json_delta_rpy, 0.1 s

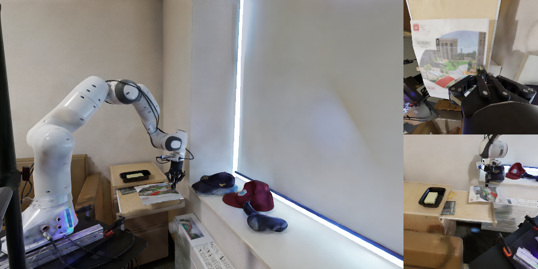R 595 -125 60, -13 8 -99, 81 -57 -15, 9. Camera -380 -806 543, 88 45 -13, 45 -89 2

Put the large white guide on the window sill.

{"arm": {"position": {"x": -12.9, "y": -5.0, "z": 5.4}, "rotation": {"roll": 0.1, "pitch": 0.0, "yaw": 3.9}, "grip": 0.00}}
